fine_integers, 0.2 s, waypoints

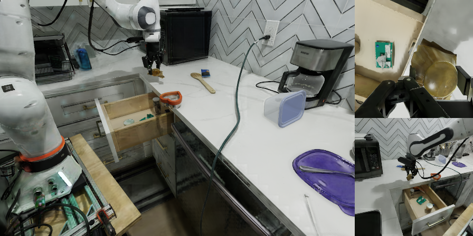R 588 194 65, -1 3 -100, 99 14 0, 55. Camera 37 -609 404, 55 62 -56, 74 -67 -1
58783,19437,6508,-20455,-23518,-313,5525

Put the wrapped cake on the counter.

61749,19479,5253,-21704,-22651,63,5528
